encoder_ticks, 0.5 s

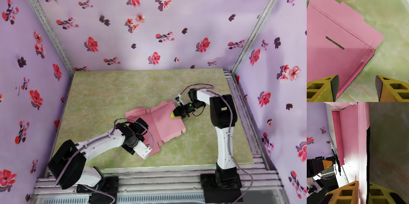R joints 9 134 92 -64 -63 -18, 356 -92 53, -27 86 -43, 14 -41 -90, 2. L joints -47 80 48 -47 0 84, 178 117 65, 11 -13 -98, -76 63 -17, 45. Camera -150 43 986, 55 -2 -84, -3 -100 1
2155,3570,3099,1319,1330,1849,2,1518,2963,2595,1513,2053,2998,45

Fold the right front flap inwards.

2155,3570,3099,1319,1330,1848,0,1508,2996,2535,1588,2036,3012,46
